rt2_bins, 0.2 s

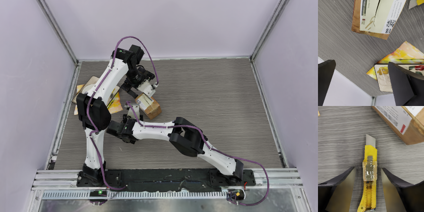R 264 149 27, 77 -5 -64, -7 -100 0, 47. L 417 131 173, 7 -22 -97, -74 64 -20, 87. Camera -171 -2 956, 51 3 -86, 0 -100 -3

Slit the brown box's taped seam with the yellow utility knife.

0 128 128 128 128 128 128 119 129 124 126 132 128 119 0
